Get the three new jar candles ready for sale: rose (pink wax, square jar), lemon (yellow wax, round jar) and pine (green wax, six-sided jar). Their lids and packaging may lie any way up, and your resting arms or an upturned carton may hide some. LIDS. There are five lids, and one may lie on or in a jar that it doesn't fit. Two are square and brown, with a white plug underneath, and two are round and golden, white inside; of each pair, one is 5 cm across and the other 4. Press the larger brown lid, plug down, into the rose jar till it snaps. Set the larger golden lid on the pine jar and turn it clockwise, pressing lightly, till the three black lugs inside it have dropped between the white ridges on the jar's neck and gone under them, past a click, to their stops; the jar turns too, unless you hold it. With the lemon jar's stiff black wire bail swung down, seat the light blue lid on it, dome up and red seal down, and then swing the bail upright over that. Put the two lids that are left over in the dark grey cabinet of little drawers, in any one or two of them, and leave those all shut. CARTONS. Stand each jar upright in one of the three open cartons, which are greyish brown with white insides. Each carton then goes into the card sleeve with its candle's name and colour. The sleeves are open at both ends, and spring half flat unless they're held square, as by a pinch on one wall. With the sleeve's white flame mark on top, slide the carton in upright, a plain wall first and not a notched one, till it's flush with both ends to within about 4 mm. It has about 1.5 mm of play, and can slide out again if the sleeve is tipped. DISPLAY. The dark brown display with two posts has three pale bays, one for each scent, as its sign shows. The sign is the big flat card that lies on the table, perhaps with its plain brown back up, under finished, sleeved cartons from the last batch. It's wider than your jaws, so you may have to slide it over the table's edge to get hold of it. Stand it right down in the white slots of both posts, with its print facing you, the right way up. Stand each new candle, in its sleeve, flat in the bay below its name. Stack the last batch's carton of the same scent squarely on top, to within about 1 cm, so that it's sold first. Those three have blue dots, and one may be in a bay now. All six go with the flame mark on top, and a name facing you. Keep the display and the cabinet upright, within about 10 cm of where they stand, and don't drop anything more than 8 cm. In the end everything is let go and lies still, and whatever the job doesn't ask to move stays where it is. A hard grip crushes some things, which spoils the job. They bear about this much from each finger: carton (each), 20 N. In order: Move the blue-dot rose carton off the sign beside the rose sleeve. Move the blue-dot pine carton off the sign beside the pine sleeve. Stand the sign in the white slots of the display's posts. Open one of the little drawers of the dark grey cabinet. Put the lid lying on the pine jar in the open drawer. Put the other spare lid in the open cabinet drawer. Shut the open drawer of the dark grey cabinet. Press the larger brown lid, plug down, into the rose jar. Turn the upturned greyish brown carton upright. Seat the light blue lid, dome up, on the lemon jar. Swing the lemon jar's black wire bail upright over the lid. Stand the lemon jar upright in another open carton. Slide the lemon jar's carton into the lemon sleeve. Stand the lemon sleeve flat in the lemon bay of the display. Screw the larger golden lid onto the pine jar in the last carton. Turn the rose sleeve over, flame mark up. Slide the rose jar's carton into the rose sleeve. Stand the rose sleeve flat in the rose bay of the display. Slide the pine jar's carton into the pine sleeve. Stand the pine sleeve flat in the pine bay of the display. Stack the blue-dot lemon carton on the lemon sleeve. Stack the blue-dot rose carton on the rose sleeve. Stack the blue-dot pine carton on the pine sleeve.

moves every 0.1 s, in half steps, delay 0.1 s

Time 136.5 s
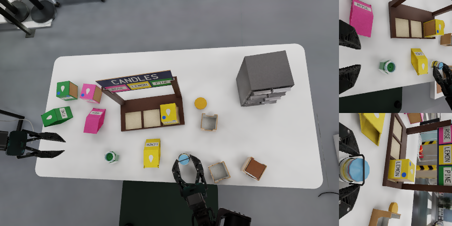C574 R482708257469535589595501532053e564630189 L373678264564577500500500400030e316593187

R504510498
R504510498
R506510497
R506510497
R504510498
R504510498
R504510498
R506510497
R502510502485500493490
R499510506473500490490
R498506502481500494514
R500502500496500496513
R500502500500500498512
